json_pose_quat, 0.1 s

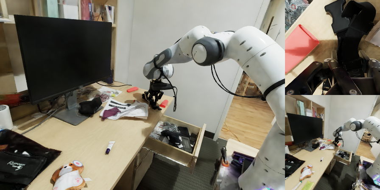R 645 -353 17, 0 0 -100, 59 81 0, 41. Camera 178 590 549, 46 -78 -41, -83 -55 12
{"arm": {"position": [0.645, -0.353, 0.017], "rotation": [0.001, 0.310, 0.951, -0.001], "gripper": 0.041}}

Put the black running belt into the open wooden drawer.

{"arm": {"position": [0.644, -0.352, 0.020], "rotation": [0.000, 0.309, 0.951, -0.001], "gripper": 0.002}}
